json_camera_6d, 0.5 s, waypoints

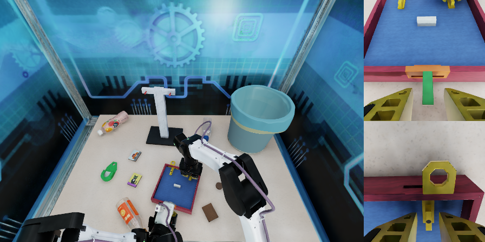R 40 257 811, 2 70 71, 96 19 -21, 20. L -55 375 708, 22 -19 96, 96 19 -19, 31. Camera 807, -1 -69 -72
{"right": {"position": [0.040, 0.257, 0.811], "rotation": [0.283, -0.688, 0.669, 0.959, 0.190, -0.211], "gripper": 0.020}, "left": {"position": [-0.055, 0.375, 0.708], "rotation": [0.144, -0.965, -0.220, 0.964, 0.187, -0.187], "gripper": 0.031}}

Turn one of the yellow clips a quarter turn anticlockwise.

{"right": {"position": [0.040, 0.257, 0.811], "rotation": [0.283, -0.688, 0.669, 0.959, 0.190, -0.211], "gripper": 0.020}, "left": {"position": [-0.054, 0.374, 0.709], "rotation": [0.158, -0.963, -0.218, 0.962, 0.200, -0.188], "gripper": 0.031}}
